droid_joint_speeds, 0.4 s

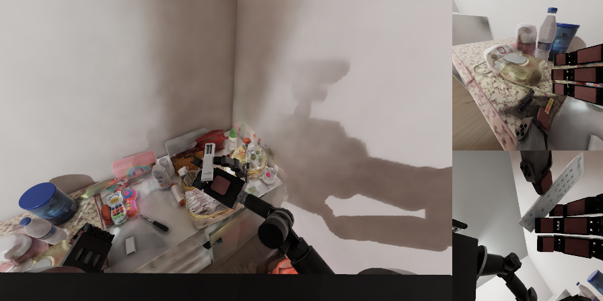R joints 117 -101 -126 -76 -135 -26 -66, 509 60 375, 76 23 60, -20 97 -12, 14, tips -23 91 163, -24 133 160, -38 117 105, -36 139 83. L joints 97 48 -8 -100 80 82 -71, 282 503 68, 30 -18 -94, -72 -69 -10, 61, tips -24 -98 158, -21 -160 172, -28 -181 147, -25 -198 118. Torso joints 26. Base. Camera 111 -2 862, 68 -1 -73, 0 -100 1

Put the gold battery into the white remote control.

[0.00, 0.00, 0.00, 0.00, 0.00, 0.00, 0.00, 0.90, 0.000, 0.000, 0.000, 0.000, 0.000, 0.000, 0.000, 0.000, 0.000, 0.000, 0.000, 0.000, 0.00, -0.01, 0.01, 0.02, 0.02, 0.00, -0.02, 0.47, 0.000, 0.000, 0.000, 0.009, -0.012, 0.009, 0.009, -0.011, 0.008, 0.007, -0.015, 0.010, 0.000, 0.000, 0.000, 0.000]
